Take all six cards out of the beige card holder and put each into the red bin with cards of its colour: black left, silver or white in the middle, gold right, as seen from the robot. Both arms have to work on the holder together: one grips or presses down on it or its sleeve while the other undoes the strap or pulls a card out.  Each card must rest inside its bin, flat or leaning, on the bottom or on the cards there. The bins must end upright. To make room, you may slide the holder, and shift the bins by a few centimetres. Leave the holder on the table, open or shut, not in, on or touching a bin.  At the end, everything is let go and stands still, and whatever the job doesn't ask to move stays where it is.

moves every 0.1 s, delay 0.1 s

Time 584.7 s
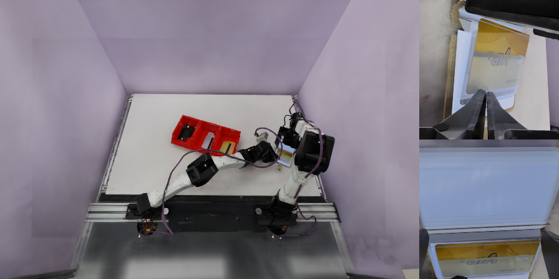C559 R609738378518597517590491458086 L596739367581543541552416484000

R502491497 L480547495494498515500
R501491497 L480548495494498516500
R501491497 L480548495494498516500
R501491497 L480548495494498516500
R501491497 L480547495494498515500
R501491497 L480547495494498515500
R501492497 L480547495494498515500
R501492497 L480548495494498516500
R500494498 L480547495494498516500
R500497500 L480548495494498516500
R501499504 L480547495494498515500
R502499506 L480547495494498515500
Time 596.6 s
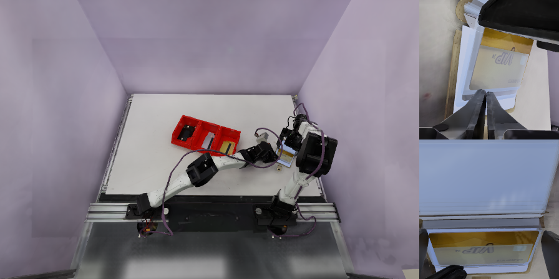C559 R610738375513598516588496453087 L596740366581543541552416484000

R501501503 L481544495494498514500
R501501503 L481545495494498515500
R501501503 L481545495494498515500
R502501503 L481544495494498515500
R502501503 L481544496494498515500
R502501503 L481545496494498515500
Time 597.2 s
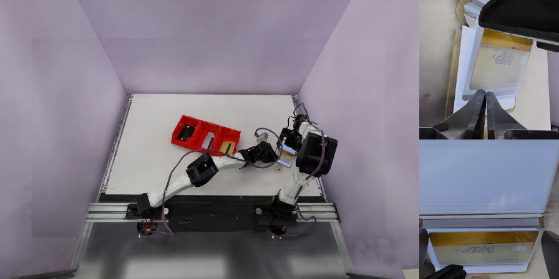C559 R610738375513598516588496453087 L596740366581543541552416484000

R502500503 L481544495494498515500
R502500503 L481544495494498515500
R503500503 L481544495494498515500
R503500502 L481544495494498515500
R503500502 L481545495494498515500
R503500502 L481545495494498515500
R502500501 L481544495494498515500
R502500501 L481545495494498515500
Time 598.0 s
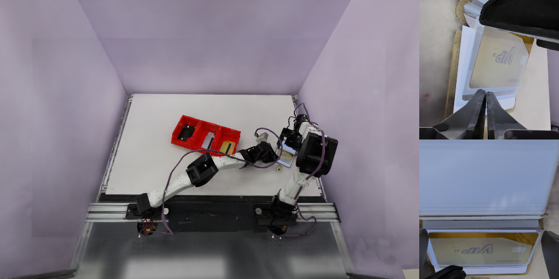C559 R610738375512598517588497453087 L596740366581543541552416484000

R502500500 L481544495494498515500
R502501500 L481544495494498515500
L481544496494498515500
L481544495494498515500
L481544496494498515500
R501500499 L481544495494498515500
L481544495494498515500
R501501499 L481544495494498515500
R501501498 L481545495494498515500
R501501498 L481545495494498515500
R501501498500501501500 L481544495494498515500
R501501498 L481544495494498515500
R501501498 L481544496494498515500
R500501498500502502500 L481545495494498515500
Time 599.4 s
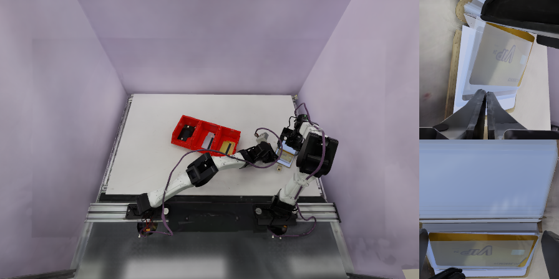C559 R610738375512598518588498453087 L596740366581543541552416484000

L481544495494498515500
R500500498501502502500 L481544495494498515500
R500500498501502502500 L481544495494498515500
R499500499501502502500 L481544495494498515500
L481544495494498515500
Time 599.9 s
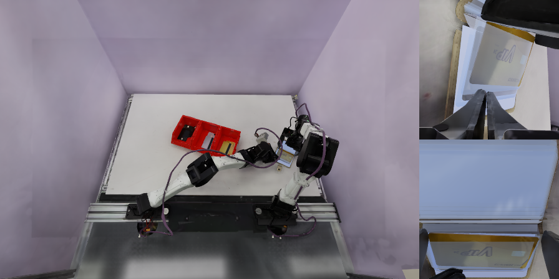C559 R610738375510598519588500452087 L596740366581543541552416484000

R498500499 L481544496494498515500
R498500499 L481544496494498515500
R498500499 L481544495494498515500
R498500499 L481544495494498515500
R498500499 L481544495494498515500
R497500499 L481545495494498515500
R497500499 L481544495494498515500
R497500499 L481544495494498515500
R497500499 L481544495494498515500
R497500499 L481544495494498515500
R497500499 L481544495494498515500
R498500499 L481544495494498515500
R498500499 L481544495494498515500
L481544495494498515500
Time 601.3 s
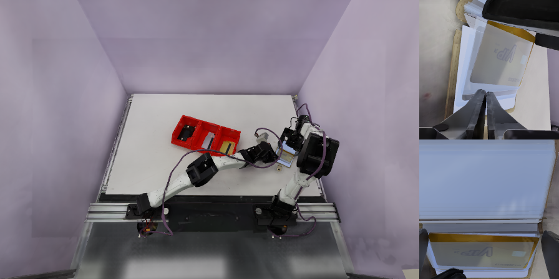C559 R611738375510598520587501451087 L596740366581543541552416484000

L481545495494498515500
L481544495494498515500
R499500499499500501491 L481544495494498515500
R499500499499500501491 L481544496494498515500
R499500499499500501492 L481544495494498515500
R499501500499499501493 L481544496494498515500
R500500501500499500493 L481544495494498515500
R500500501500499500494 L481544495494498515500
R500500500500500500504 L481544495494498515500
R500500500500500500490 L481544495494498515500
L481544495494498515500
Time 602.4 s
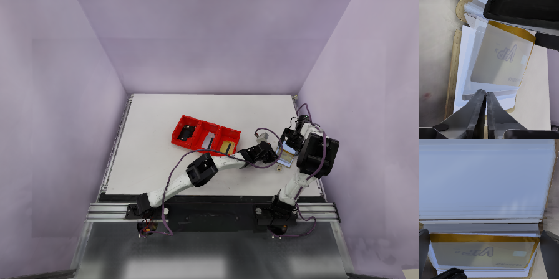C559 R611738375510598520587501450084 L596740366581543541552416484000

R501500500500500500504 L481544495494498515500
L481544495494498515500
L481544495494498515500
L481544495494498515500
L481545495494498515500
R500500500 L481544495494498515500
L481545495494498515500
L481544495494498515500
L481544496494498515500
R500500500500500500490 L481544496494498515500
R500500500500500500504 L481544495494498515500
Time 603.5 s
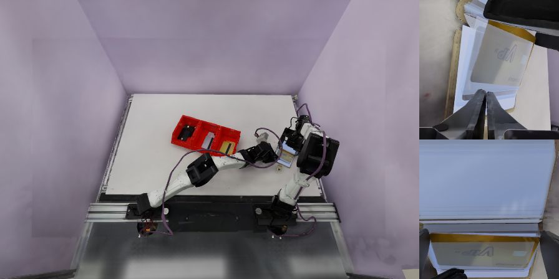C559 R611738375510598520587501450084 L596740366581543541552416484000

L481544495494498515500
L481545495494498515500
L481544495494498515500
R500500500500500500490 L481544495494498515500
R500500500500500500504 L481544495494498515500
L481544496494498515500
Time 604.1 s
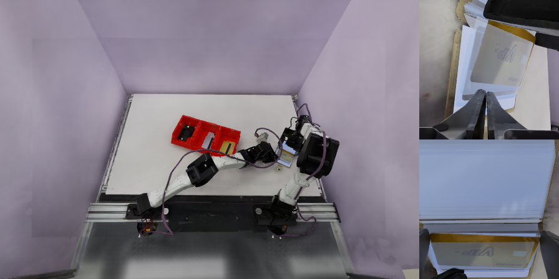C559 R611738375510598520587501450084 L596740366581543541552416484000

R500499501 L481544495494498515500
R500498502500500500490 L481544495494498515500
R502497505500498500490 L481544495494498515500
R503497508500497500504 L481544495494498515500
R504497511500496500500 L481544495494498515500
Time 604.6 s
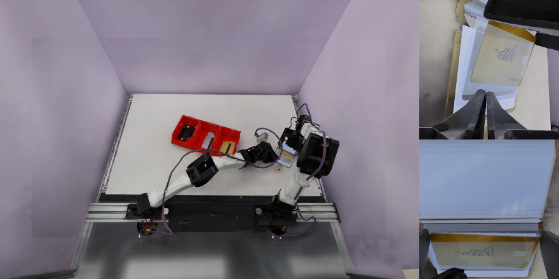C559 R611738375510598519587501450084 L596740366581543541552416484000

R505498513501495500500 L481544495494498515500
R508497518501495499500 L481544495494498515500
R510496523502496499490 L481545495494498515500
R513495528503496498504 L481544495494498515500
R515496531505497498500 L481544495494498515500
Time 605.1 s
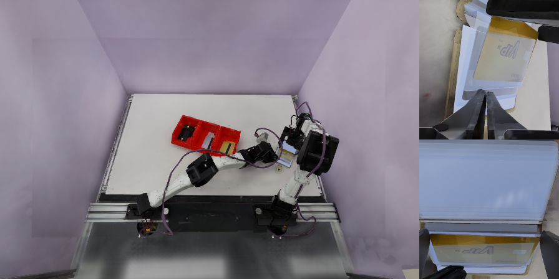C559 R611737377507599515588501453084 L596740366581543541552416484000

R514497530504497498500 L481544495494498515500
R514498529504497498490 L481544495494498515500
R511499524504498498504 L481544495494498515500
R510496522504497498500 L481544495494498515500
R509494521504497498500 L481544496494498515500
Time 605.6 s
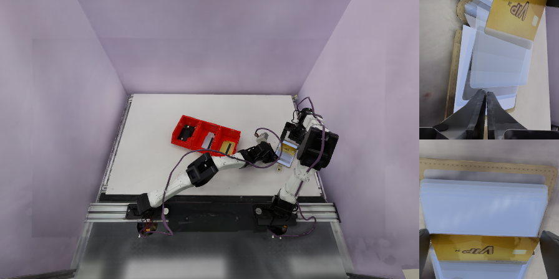C559 R614736384507598516590501456084 L596740366581543541552416484000

R509488523504495498500 L481544496494498515500
R508483522504494498500 L481544495494498515500
R505487517503495498490 L481544495494498515500
R503492513503497499504 L481544495494498515500
R501498510503498499500 L481544495494498515500
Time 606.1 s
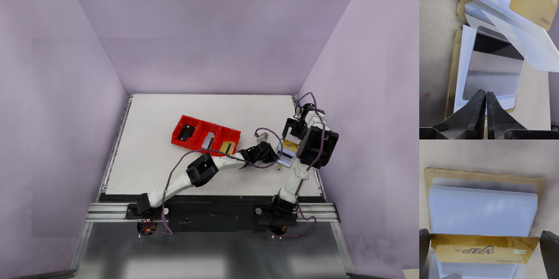C559 R617732388507598517592500460084 L596740366581543541552416484000

R501500510503499499500 L481544495494498515500
R502500512504499499500 L481544495495498515500
R502500513504499499490 L481544495494498515500
R503500513504499499504 L481544495494498515500
R503500512504500499500 L481544496494498515500
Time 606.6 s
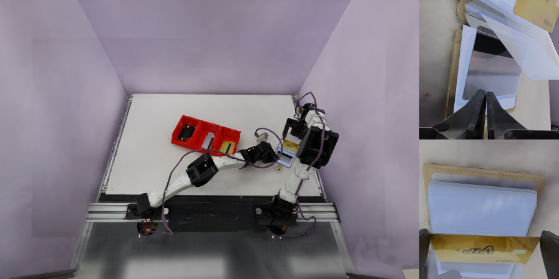C559 R617731387507598516592500460084 L596740366581543541552416484000

R502500510504500499500 L481544496494498515500
R501500507503500500490 L481544496494498515500
R501500504502500500504 L481544495494498515500
L481544495494498515500
L481544495494498515500
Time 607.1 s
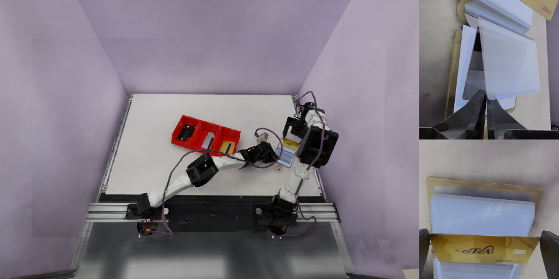C559 R618731390508598519592500461084 L596740366581543541552416484000

L481544495494498515500
L481544495494498515500
L481544495494498515500
R498489499502498499500 L483526495496499512500
R496479500505496498500 L485507495497500509500
R495469500508494497490 L487489496498501506500
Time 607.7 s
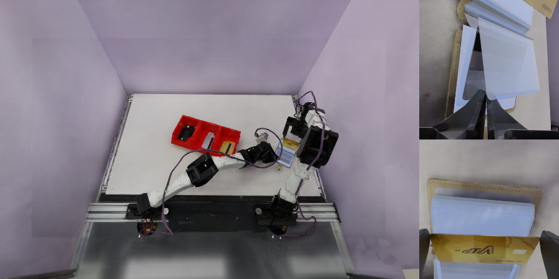C559 R618731390508598520592500461084 L595740366581543541553417484000

R494460500512493496504 L491472496500502503500
R492455499515492495500 L496456497501502499500
R490457499517491495500 L502439498503503494500
R488462499517490495500 L504439500503503493500
R488467500517489495490 L506440501504502491500
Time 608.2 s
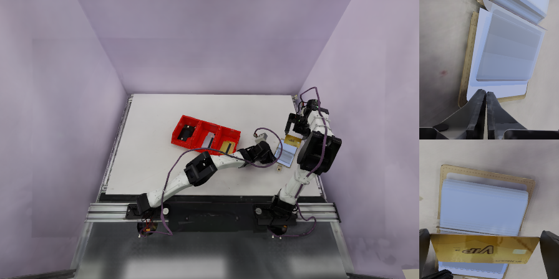C559 R617720390511594533594501467084 L592740364578550539558420485000

R484470501518489495504 L497426501504502491500
R480470503519489494500 L487412500504502490500
R464474503515481496500 L472399501504502491500
R449477504512473497500 L463386504504501489500
R429485503508465498500 L448389507504501491500
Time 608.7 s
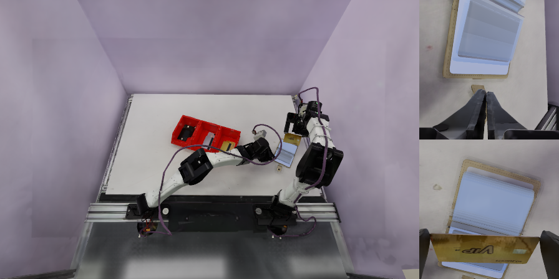C559 R611711389509586550598500480084 L586728363578550538559421485000

R415494498504460499500 L434401507502501493500
R408498494502458499500 L424424498501501497500
R407499492501458500490 L421440490500502499500
R409499489500458500490 L422459474501502500500
R409500486499459500504 L424470463502502500500
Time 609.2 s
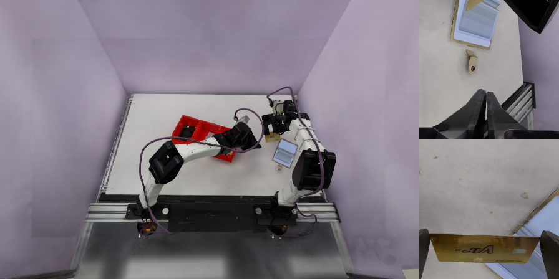C559 R582709390488584552597499524084 L561704365577550540559420486000

R410501484498459499500 L423480454502501500500
R410502486498459499500 L424482453503501498500
R411502489497459499500 L426484453504500498500
R411503489497459500500 L426486455505499498500
R412503487496459500500 L426489457505498498500
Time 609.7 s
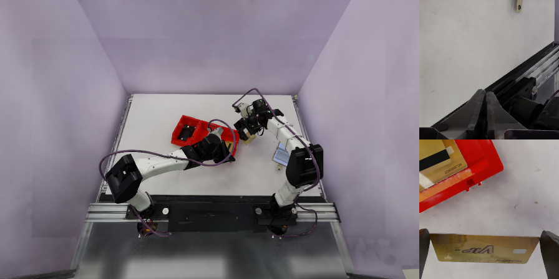C559 R544710387463585537568498573084 L525703345573557539565425487000

R412503484496458500500 L424494456504498500500
R441501485497470500500 L449495472503498500500
R469501486497482500500 L474495487
R495500486496492499500 L495497499
R502498491497497500500 L500501502
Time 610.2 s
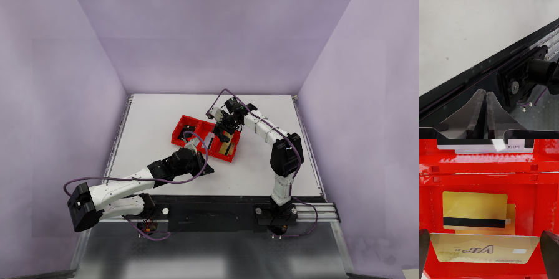C559 R517712385453586519535499594084 L503700331573554542564425485000

R501497493498498500500 L500498502
R500497494 L501492502502499498500
R500497495 L502492502502500497500
R500497496 L502492501501500497500
R499497498 L501492502
